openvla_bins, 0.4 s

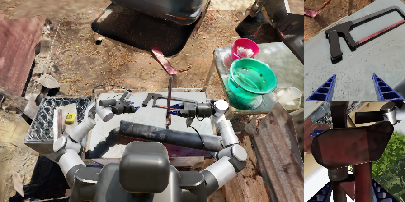R 103 53 962, -99 6 14, -10 47 -88, 56. L -109 27 1118, 60 -12 79, 73 49 -48, 56. Camera 1208, 0 -45 -89

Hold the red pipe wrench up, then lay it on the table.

86 127 128 129 127 130 99 131 132 91 125 184 137 138
